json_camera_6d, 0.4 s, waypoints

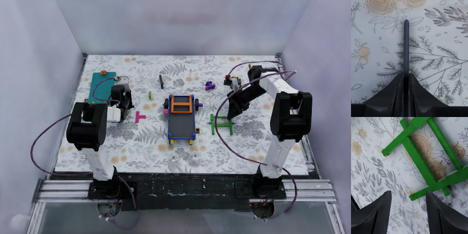R 250 -11 993, -65 44 62, 55 -30 78, 37. L -245 -89 1113, -3 -47 88, 100 -4 1, 5. Camera 937, -1 -50 -86
{"right": {"position": [0.250, -0.011, 0.993], "rotation": [-0.532, -0.845, 0.048, 0.547, -0.300, 0.782], "gripper": 0.037}, "left": {"position": [-0.245, -0.089, 1.113], "rotation": [-0.028, -0.882, -0.471, 0.999, -0.039, 0.014], "gripper": 0.005}}

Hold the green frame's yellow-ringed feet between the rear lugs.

{"right": {"position": [0.243, -0.008, 0.993], "rotation": [-0.578, -0.734, -0.357, 0.264, -0.582, 0.769], "gripper": 0.038}, "left": {"position": [-0.246, -0.089, 1.113], "rotation": [-0.025, -0.881, -0.472, 0.999, -0.036, 0.014], "gripper": 0.000}}
